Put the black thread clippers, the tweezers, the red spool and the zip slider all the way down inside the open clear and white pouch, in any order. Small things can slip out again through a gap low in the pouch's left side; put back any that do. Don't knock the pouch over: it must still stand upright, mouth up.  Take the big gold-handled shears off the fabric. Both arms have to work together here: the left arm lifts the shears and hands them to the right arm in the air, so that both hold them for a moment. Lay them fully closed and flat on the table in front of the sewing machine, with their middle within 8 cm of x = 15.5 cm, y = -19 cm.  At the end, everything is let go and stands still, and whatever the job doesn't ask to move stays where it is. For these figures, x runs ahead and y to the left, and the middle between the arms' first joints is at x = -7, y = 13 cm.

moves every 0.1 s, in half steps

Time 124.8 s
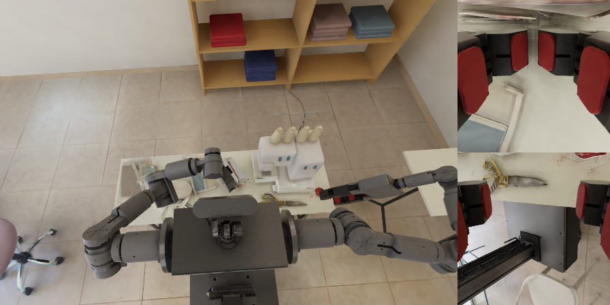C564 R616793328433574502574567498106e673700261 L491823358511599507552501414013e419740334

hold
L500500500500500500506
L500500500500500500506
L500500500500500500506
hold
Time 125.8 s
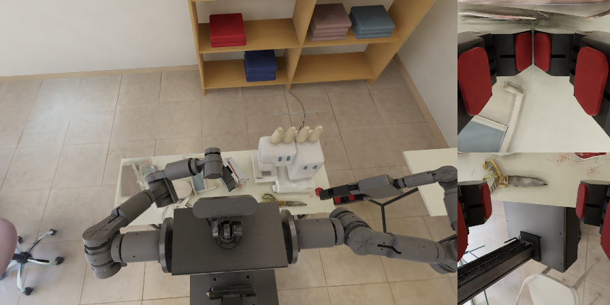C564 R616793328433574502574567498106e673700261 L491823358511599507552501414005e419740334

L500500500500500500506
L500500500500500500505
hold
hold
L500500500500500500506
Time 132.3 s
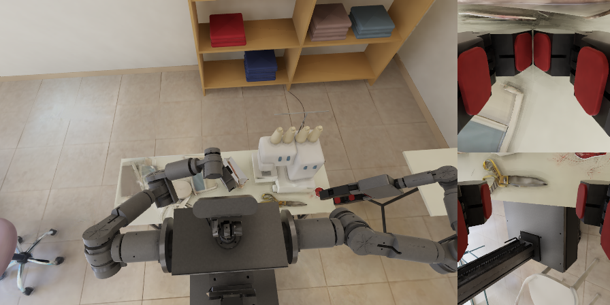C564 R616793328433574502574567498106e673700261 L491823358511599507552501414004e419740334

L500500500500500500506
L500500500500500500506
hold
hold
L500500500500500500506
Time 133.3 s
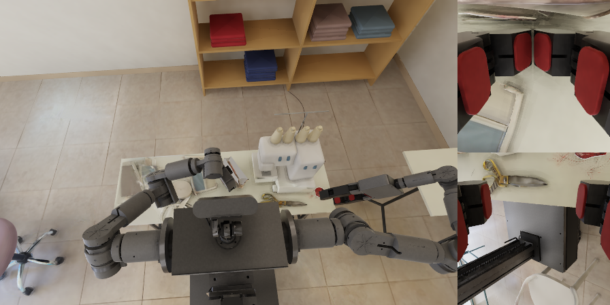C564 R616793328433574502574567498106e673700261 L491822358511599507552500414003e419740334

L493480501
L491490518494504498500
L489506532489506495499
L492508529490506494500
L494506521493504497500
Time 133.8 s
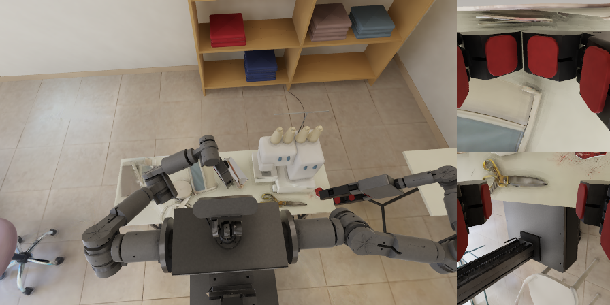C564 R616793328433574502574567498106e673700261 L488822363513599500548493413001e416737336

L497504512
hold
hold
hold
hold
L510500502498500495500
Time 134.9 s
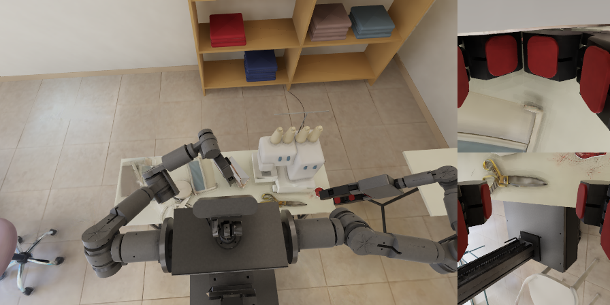C564 R616793328433574502574567498106e673700261 L493824366520598495547486413001e417736336

L500516500
L500514500
L497508497498500504500
L492504493498502506500
L489500489497502507500
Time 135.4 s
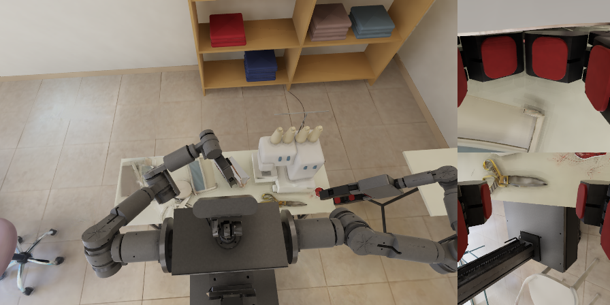C564 R616793328433574502574567498106e673700261 L493826366518598494547487413000e418735336

L487500488495500507500
L487500488495500507500
L487500488495500507500
L486500486494500504500
L487498484494498504500
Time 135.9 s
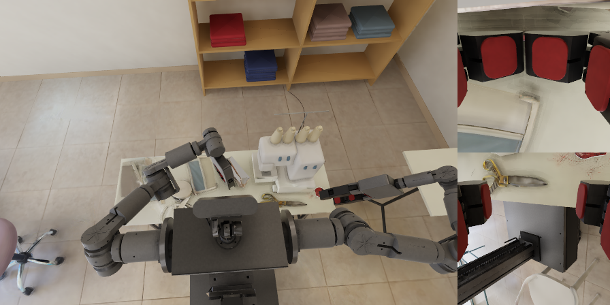C564 R616793328433574502574567498106e673700261 L490826362512599489548485413000e419729338

L488500487494498504500
L489498489495500502500
L494498493
hold
hold
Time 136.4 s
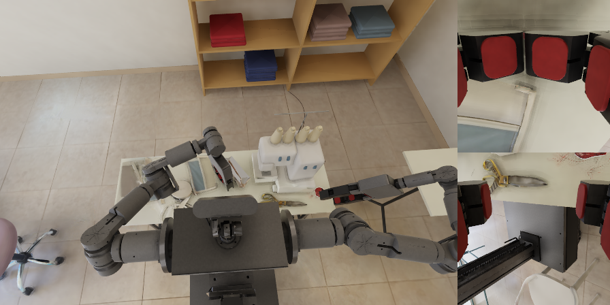C564 R616793328433574502574567498106e673700261 L488826360511599487548483414000e419727338

hold
L505502489498498499500
L510500480
L515500474498498499500
L517500468496496498500
L516500466
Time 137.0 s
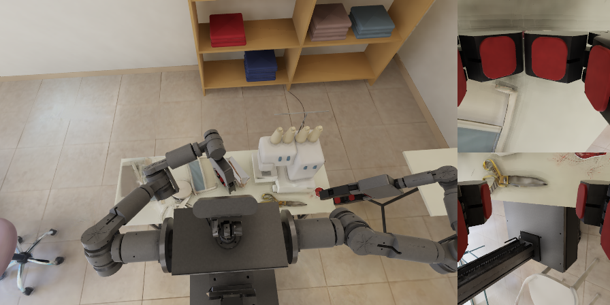C564 R616793328433574502574567498106e673700261 L491826354512598485550481416000e419730337

L514500465498496499500
L511500463496492498500
L507500462496490498500
L501500461498488499500e491548485
L495500459498486499500e490556483
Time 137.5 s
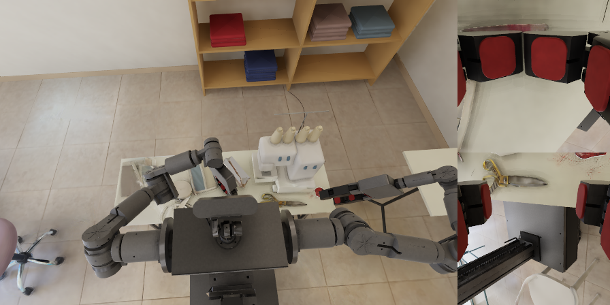C564 R616793328433574502574567498106e673700261 L493826343514598483557478421000e417737335

L488502461498484499500
L485502463500484500500
L481502468500486500500
L475502472497486501500
L471502475497486501500e486542481
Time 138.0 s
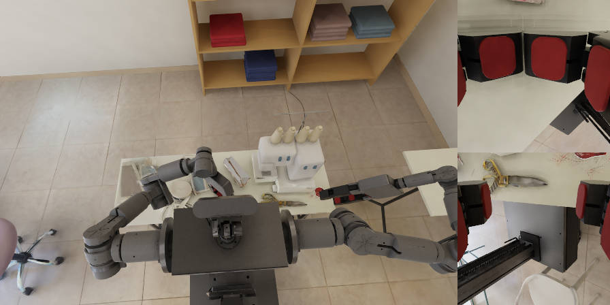C564 R616793328433574502574567498106e673700261 L488826334516597484567477430000e411747333

L473500476500486500500e488544476
L471502475499486502500
L471502475499486502500
L478500480500488500500
L483500484500490500500
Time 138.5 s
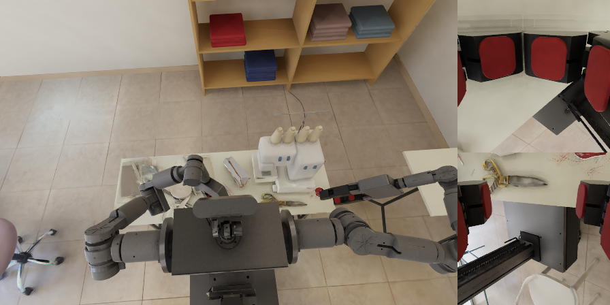C564 R616793328433574502574567498106e673700261 L481826328518597486576477439000e407755329

L490486494e508510490
L496472498e519498497
L498456495501500503500
L492444493502500505500
L481444477504502510500
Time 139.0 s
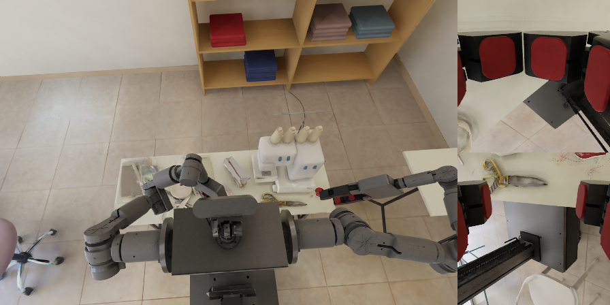C564 R616793328433574502574567498106e673700261 L478817326514598487577481440000e412752330

L473448465508502516500e532440526
L479462472507502514500e516438530
L485476483504500510500
L494488493
Le495488507
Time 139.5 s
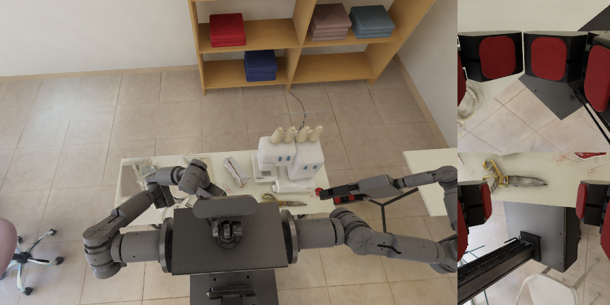C564 R616793328433574502574567498106e673700261 L475809321506599492578490438000e417742334

Le491492507
hold
hold
hold
L509504510499502497500
L514506519499506497500
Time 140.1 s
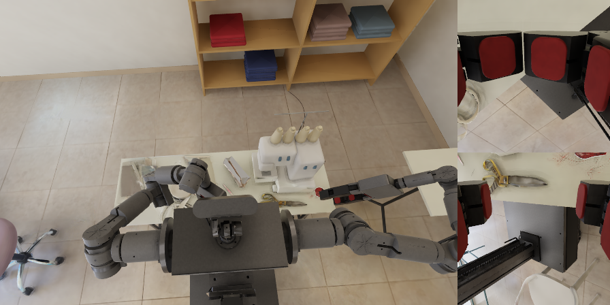C564 R616793328433574502574567498106e673700261 L475810322505599491577490437000e416741335

L527510539500512496500
L542514556500514494500e496480509
L550516563501516492500e501478509
L551516566501518492500
L547520565500514494500
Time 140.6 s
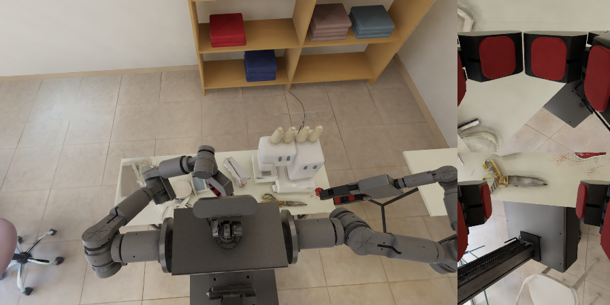C564 R616793328433574502574567498106e673700261 L486814337510599490567486427000e416736336

L546520558499512493500
L538522544500508496500
L533526531
L519524516
L510520508
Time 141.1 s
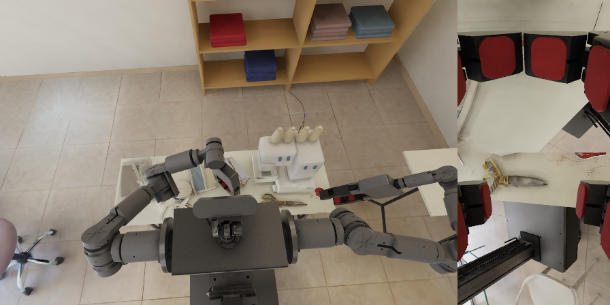C564 R616793328433574502574567498106e673700261 L494820346512599489564484425000e420732337

L504522502
L502522501
L500522500
L499522502
L500518500e504522491
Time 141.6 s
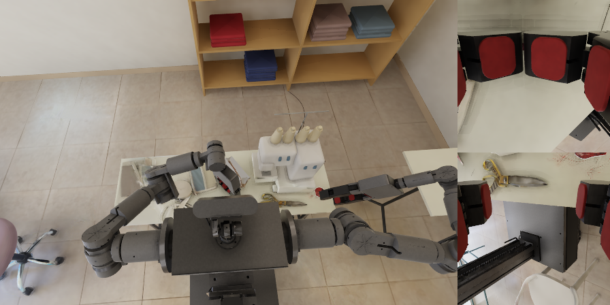C564 R616793328433574502574567498106e673700261 L495825346512599489563484424000e419735336

L500516500e506522490
L494510493500498500500
L489502489500496500500
L485500485500494500500
L482502482500492500500e490536487
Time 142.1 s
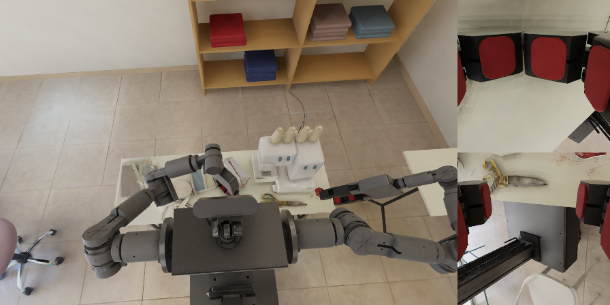C564 R616793328433574502574567498106e673700261 L493827344513599490565483426000e417740334

L482500482500492500500e496540483
L482502482499492502500
L482502482499492502500
L482500482500492500500
L481500484500492500500
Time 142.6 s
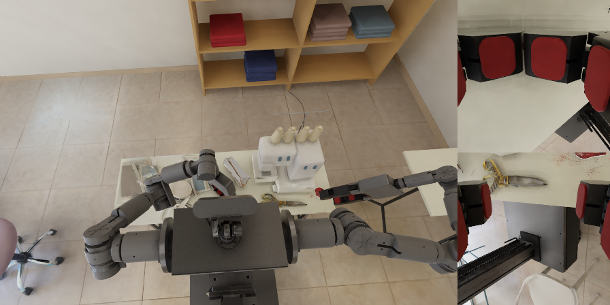C564 R616793328433574502574567498106e673700261 L488827338514599490571483432000e415747332

L482502482500492500500e493528486
L482502482500492500500e496530483
L482502482500492500500
L485500485500492500500
L486500488499494502500
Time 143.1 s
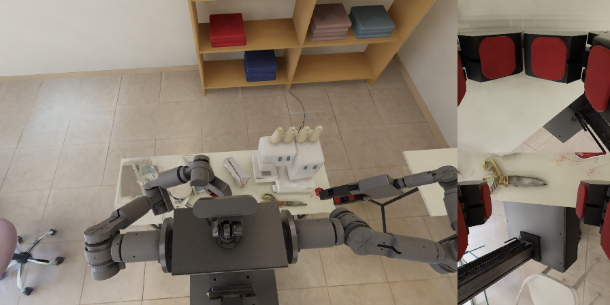C564 R616793328433574502574567498106e673700261 L484827334514599491576483437000e412753329

L492488493
L498476499e511496500
L492464493e510492502
L491452485
L478460474
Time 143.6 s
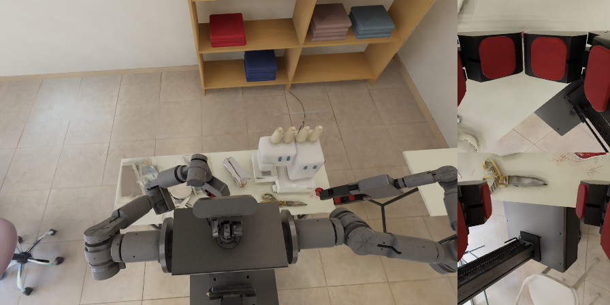C564 R616793328433574502574567498106e673700261 L481819331513599491576484437000e414751330

L468470463
L476480469e476490512
L483488482e473482519
L492494493
hold
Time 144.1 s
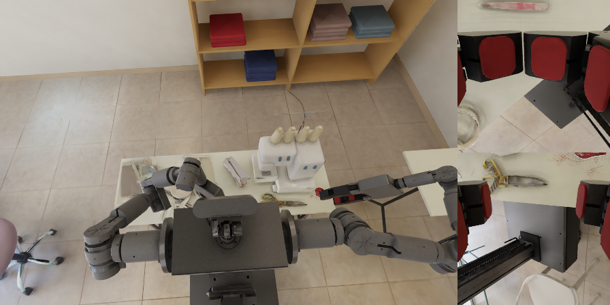C564 R616793328433574502574567498106e673701260 L476815326513599491577484438000e410749331

hold
hold
R486502498506498502500 L494490504498502499500
R473502498513496505500 L489478506
R443504492526490511500 L469458513494506498500
R417508488538486513500 L450442521491510496500e444448536
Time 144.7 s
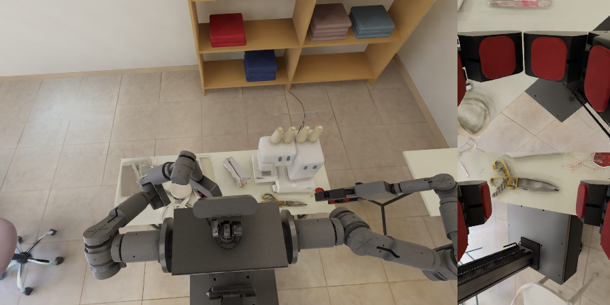C564 R608793327429570508571570511106e670710251 L472808327514598487574481435000e406747333

R395510487548484515500 L424460532489514491500e395460530
R380510488555482518500 L401480542486516486500
R375510488553484517500 L388498543488516487500
R375510490549488513500 L385510539492516488500
R372508491544490509500 L380510535496516494500e394484485
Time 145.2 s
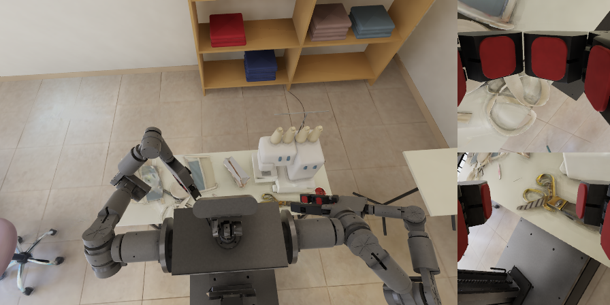C564 R575796323418551526557563553106e652736228 L444805338522594475560467427000e378743334

R373508494540492508500e391584438 L380504529498516499500e404470487
R374506496539496505500e375574440 L379500526503516503500
R374508496538500503500 L379500522505516504500
R376508497534502501500 L385502511505516504500
R375508499532502500500 L395504503507516505500e426474470
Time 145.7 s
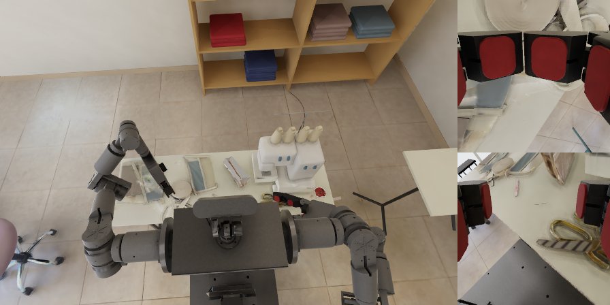C564 R541798322416538539553541574106e619750213 L413806343515596475549471418000e358737329

R374508501532502500500 L404508491509514506500e424474465
R374508502532502500500 L410512483509512506500
R376510508530504499500 L418514473509512506500
R378514513529504499500e406466487 L421516466509512506500
R384518520527504498500e434476499 L431516468509510504500e432484440
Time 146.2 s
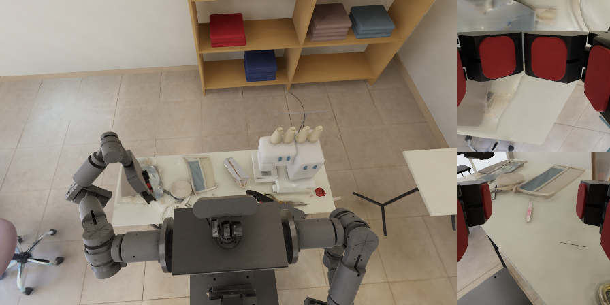C564 R508801324417525550555516582106e587747208 L391809337508598482540480411000e340734317

R388524526525506497500 L441514469509508504500e432468440
R398526534523508496500 L459510479506506502500
R402526538520508498500e484520517 L477506488e446394463
R431534537513504499500e506538522 L491502496
R457542532506502500500 L497498501
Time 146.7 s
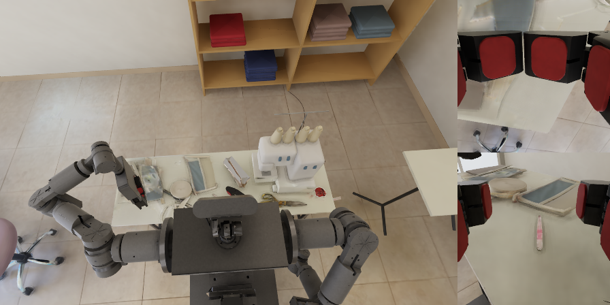C564 R484810331420518558559501581106e577750212 L382811333506599485538484409000e326717305

R479532524 L500496504e498482499
R490520513e524524510 Le499486502
R495508507e529514503
hold
hold
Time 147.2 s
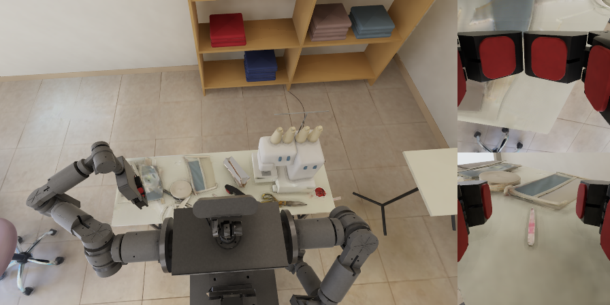C564 R482814335421517559560500580106e579755215 L383811333506599485537484409000e326716306

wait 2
R495512502501500498465 L507510503
R490524504500502500465 L517518507
R486524507500502500473 L529530514498502499500
R489522506500500500479e526520511 L537538515496500498500e535554536
R494514504500500500519e540520508 L530534512496500498500e530554527
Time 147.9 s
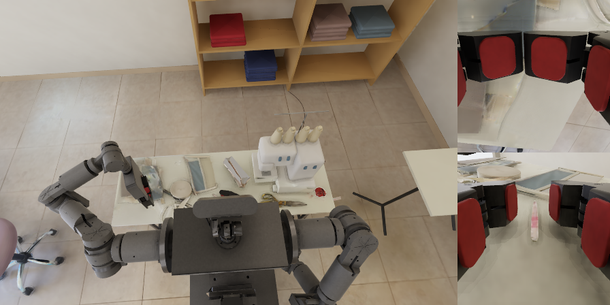C564 R479818336421517559560500580045e580758217 L390818335507598483536482408000e330722310

R500512500 L519530506
R502510501500500500505 L512526503
R500508500500500500507 L504522502
R500506500e524508504 L502522501e509530499
R500506500e529510503 L500522500e510532497
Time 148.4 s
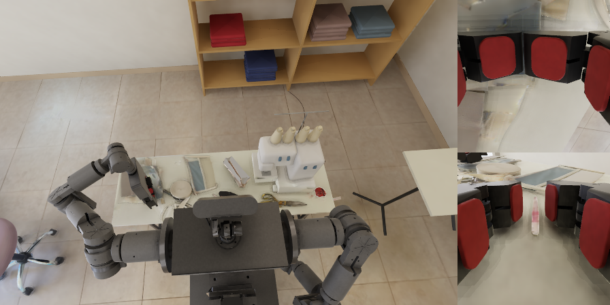C564 R479820336421517559560501580040e584760218 L391824336507598482536481409000e333729312

R502508501500500500505 L501520498
R502506501500500500505 L500518500
R500506500 L492510499498506499500
R500506500 L486502497500512500500
R502506501e514502502 L483500493500514500500
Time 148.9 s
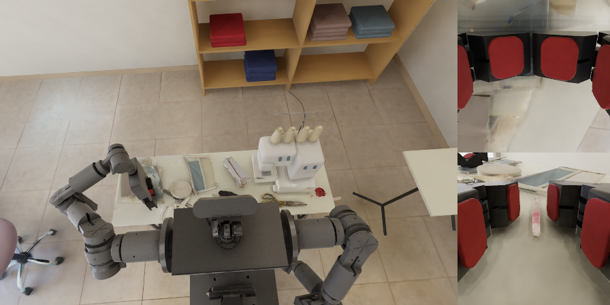C564 R478820336421516559560501580042e585761219 L390826336507598483531482407000e333731311

R502504501e517502500 L480500492500514500500e499508493
R501504498499500497505 L478500491500516500500e499508493
R502502501 L478502491499516502500
L479502494499516502500
R501502498500500500506 L480500492500516500500
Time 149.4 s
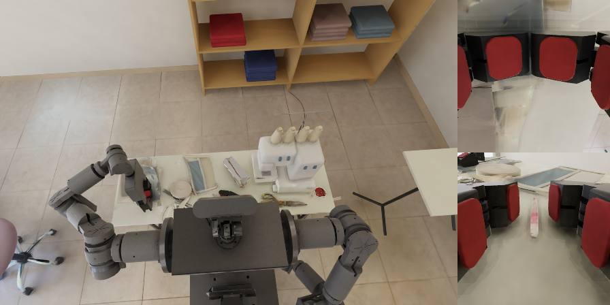C564 R479820336421516559560501580045e587762219 L385826334504598482516481403000e332732309

L480500492500514500500
L483500495500512500500
L492488499500506500500
L497476503
L498460506500500500514
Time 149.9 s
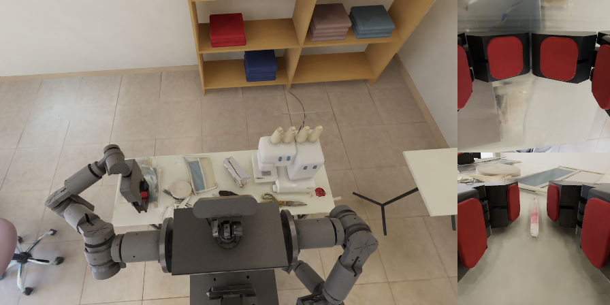C564 R479820336421516559560501580043e587762219 L381823333502598481509481402001e331729308

L498446510500500500510
L488440523503500499540
Re510502502 L482438534505498498540
Re512504503 L477434540515494495540
L472432543523492492540
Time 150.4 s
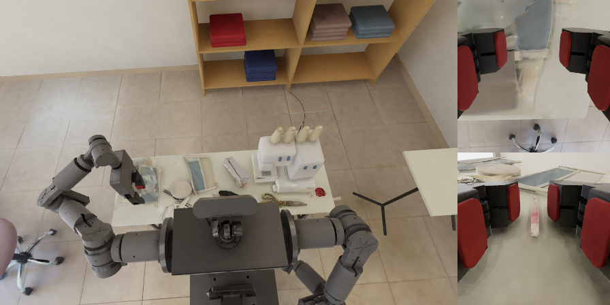C564 R479820336421516559560501580043e588762219 L377807340505599488512488402081e328721307

L474442537523492492536
L479450530520492493517
L485466522513494495500e476462458
L489480511507496499500e485468472
L496492505
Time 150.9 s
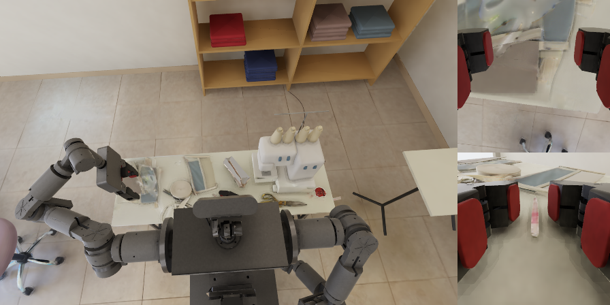C564 R479820336421516559560501580044e588762219 L372797347510600502517500401106e321712296

hold
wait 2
R497502503
R494502504
R493502506
R493504506
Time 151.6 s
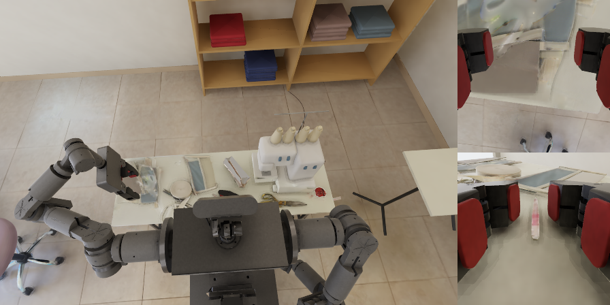C564 R477820337421516559560501580044e588763220 L373797347510600502517501401106e321712296

R497502503500500500495
R500502500500500500495
R500502500500500500489
R500502500500500500489
R502500501501500498489
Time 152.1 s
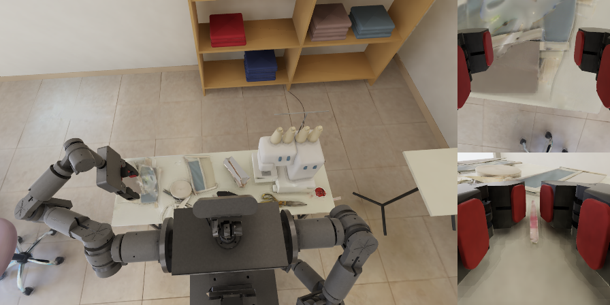C564 R477820337421516559560501580017e588763220 L373797347510600502517501401106e321712296

R500502500500500500489
R500502500500500500496
R500500500500500500495
hold
hold
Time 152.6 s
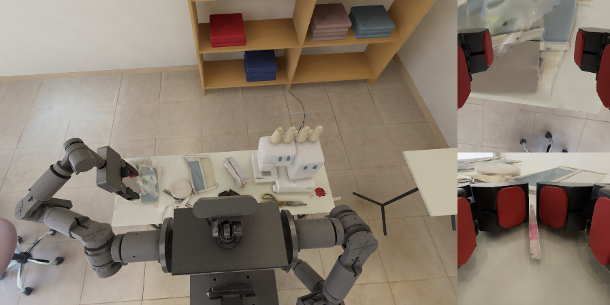C564 R477820338421516559560500580002e588763220 L373797347510600502517501401106e321712296

hold
R501486498500500500505
R503472499
R503454497
R502440494
